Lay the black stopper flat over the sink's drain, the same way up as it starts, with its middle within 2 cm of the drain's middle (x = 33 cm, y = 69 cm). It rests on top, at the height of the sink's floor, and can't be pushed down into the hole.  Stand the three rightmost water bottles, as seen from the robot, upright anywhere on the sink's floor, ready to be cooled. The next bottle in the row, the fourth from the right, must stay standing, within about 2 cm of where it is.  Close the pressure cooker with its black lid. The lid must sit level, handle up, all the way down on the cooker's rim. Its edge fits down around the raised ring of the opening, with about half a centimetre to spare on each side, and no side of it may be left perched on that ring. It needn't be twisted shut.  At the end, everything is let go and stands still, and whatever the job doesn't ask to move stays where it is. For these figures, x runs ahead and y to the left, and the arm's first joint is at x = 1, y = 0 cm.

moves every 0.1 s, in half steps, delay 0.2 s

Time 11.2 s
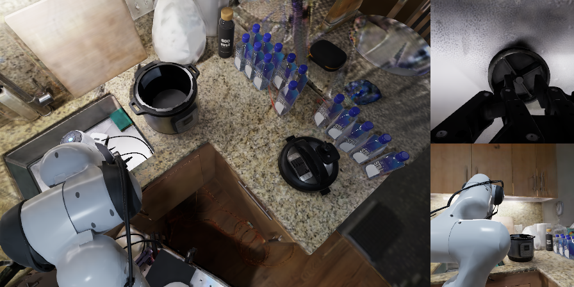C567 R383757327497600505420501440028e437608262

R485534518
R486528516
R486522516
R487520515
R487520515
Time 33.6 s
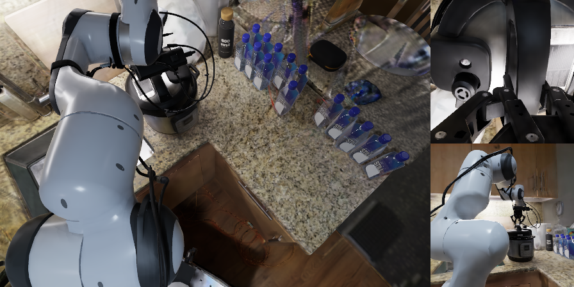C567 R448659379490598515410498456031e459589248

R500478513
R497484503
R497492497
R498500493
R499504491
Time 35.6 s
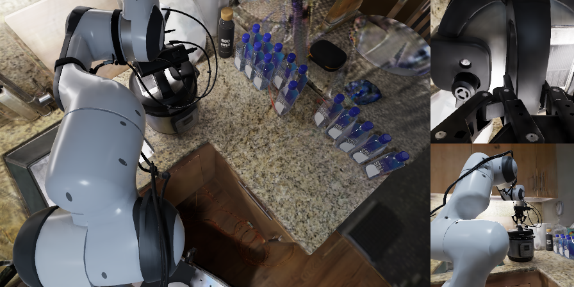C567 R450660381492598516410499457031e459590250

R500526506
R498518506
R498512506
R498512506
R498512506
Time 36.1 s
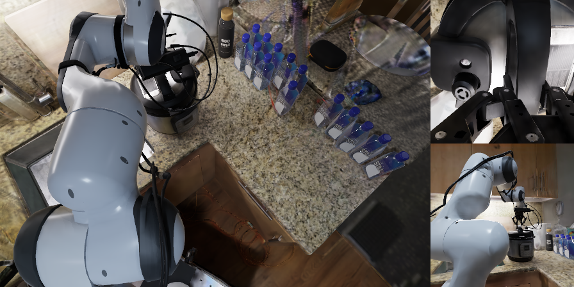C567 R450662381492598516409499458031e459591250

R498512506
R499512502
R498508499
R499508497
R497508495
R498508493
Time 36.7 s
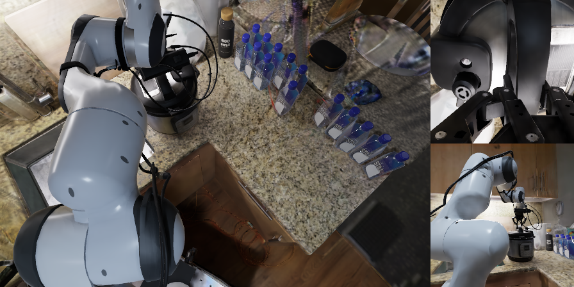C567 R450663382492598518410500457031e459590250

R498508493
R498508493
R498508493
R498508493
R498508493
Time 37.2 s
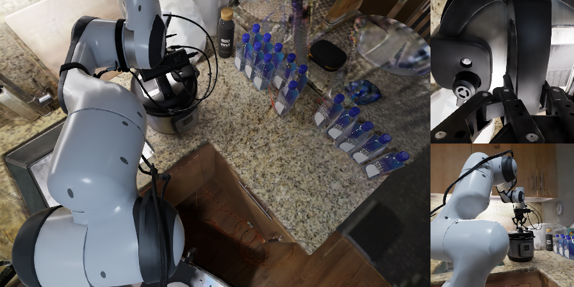C567 R450663382492598519410501457031e459590249

R498508493497500501530
R498508493497500501530
R498508493497500503530
R501500498499502502522
R503492503501502503513
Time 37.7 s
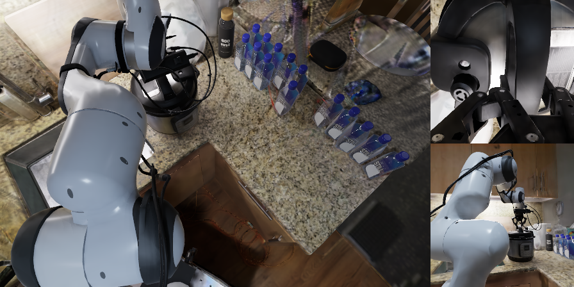C567 R449665381492598518410500456047e459590249

R503488505502502501505
R501490504
R499492504
R499496504
R501500504
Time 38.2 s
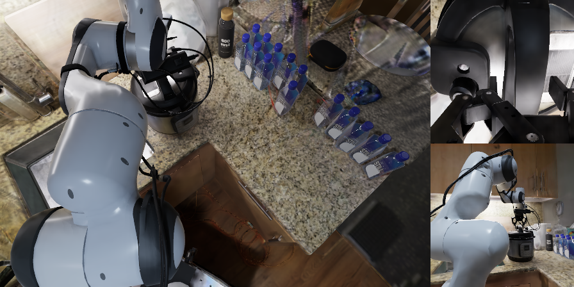C567 R450664381491598518410500457061e459590249

R501500504
R501500504
R501500504
R501486503
R504474501
R513444494
R524418485497504501500
R556418470500512500500
R585426461500520500500
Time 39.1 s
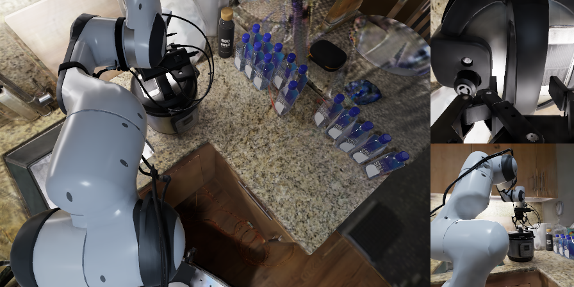C567 R451659381491598519410500457061e460589247

R623456446502530501500
R653484433502538501500
R669504421504544501500
R674510421508546503500
R673510418508548503500
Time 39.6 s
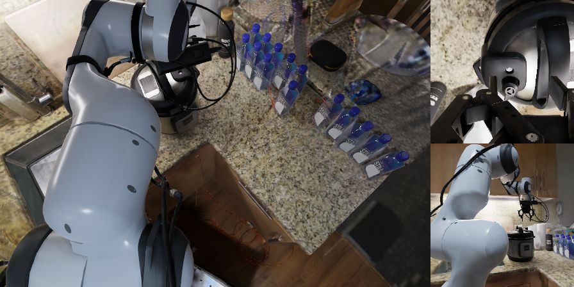C567 R471648376494597522405501470061e463585241

R671508418510548501500
R668508421510546501500
R665510422510546501500
R664512424510544501500
R664512426510544501500
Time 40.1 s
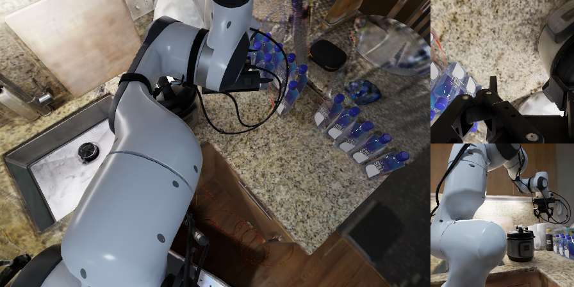C567 R507649363501596528400502499061e469580231

R665514428511544499500
R667514429511544499500
R666516431509544499500
R666516433509542499500
R667520435509542499500
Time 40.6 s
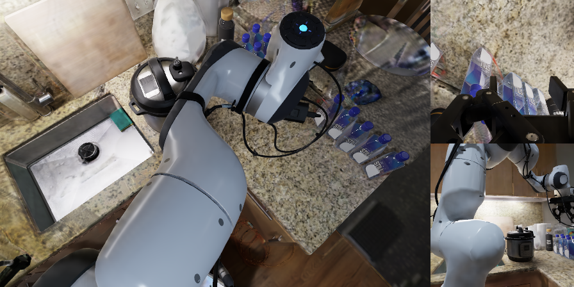C567 R545651348511594532404501530061e474579226

R671524441509542497500
R675528444508542496500
R678530447506540496500
R681528451506540496500
R687526452506540494500
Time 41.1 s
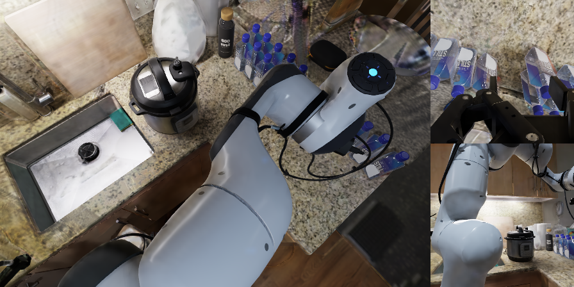C567 R577654332520592532415500553061e480581227

R688528453504540493500
R690530454504538493500
R692532456504538493500
R693532459505538491500
R684540466503534492500
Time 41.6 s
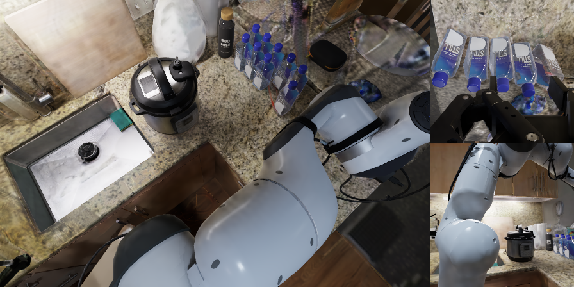C567 R610660318529591530431498573061e491587234

R672546477503530492500
R645552495500524494500
R620558508500518494500
R585552522499510496500
R559544530499506496500
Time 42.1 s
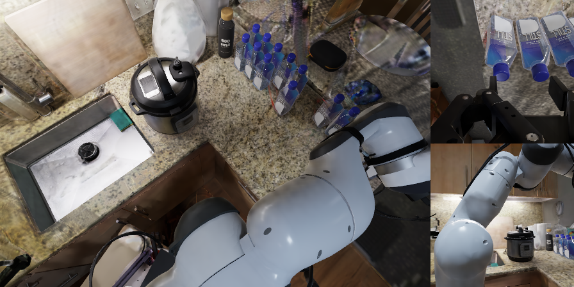C567 R638668309537589526446498584061e505599241

R536524531
R521510526
R514500521
R509498518
R508498515
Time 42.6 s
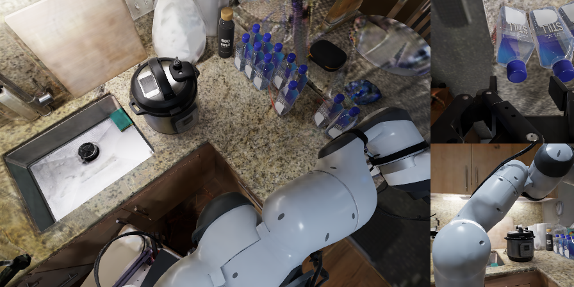C567 R644674310539589524448499586061e511607244

R506502515
R506504513
R503504509
R503504505
hold
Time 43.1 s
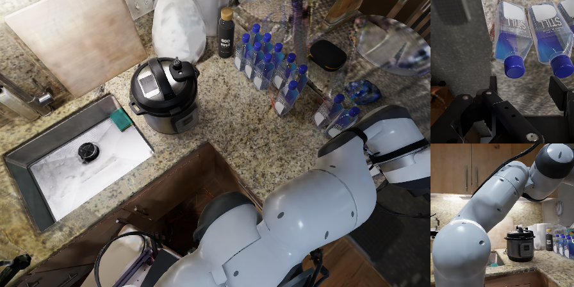C567 R645673312540588525448499586061e511608245

hold
hold
R499498497
hold
R496500499
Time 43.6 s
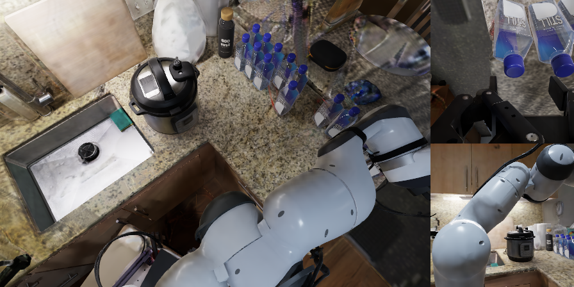C567 R646674313540589524449499586061e513609245

R496500499
R496500499
R496500499
R497500497
R497500497
R497500497
R497500497
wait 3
R504510501
R508520503
R520542509
R533564515
R542576520
R549578525
R548562527
R544546525504500495500
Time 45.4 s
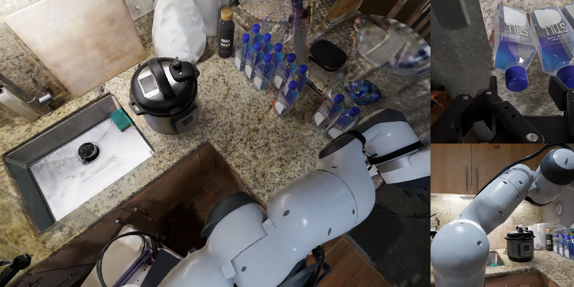C567 R648683313537590523448499586061e515614246

R534524524504500495500
R527510520504500495500
R520502517504500495500
R514500515
R512502515
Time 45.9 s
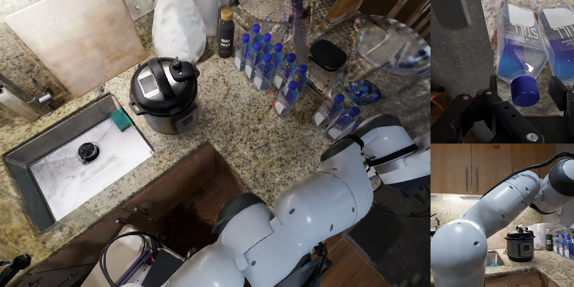C567 R652689314538590523448500585061e519620247

R510504514
R509506509
R508506507
R508504503
R506500502
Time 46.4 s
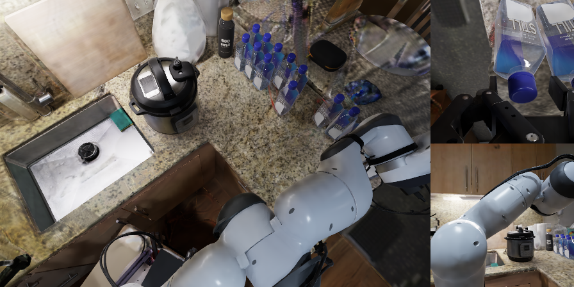C567 R652689316538589524448499585061e520622247

R504498501
hold
hold
hold
hold
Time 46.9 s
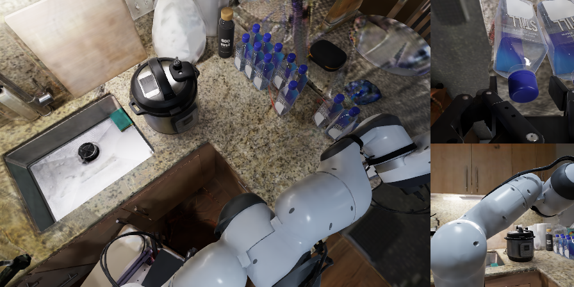C567 R653689317539589524448500585061e521623248

hold
R499500497500500500460
R499500497500500500460
R499500497500500500460
R499500497500500500460
R499500497500500500461
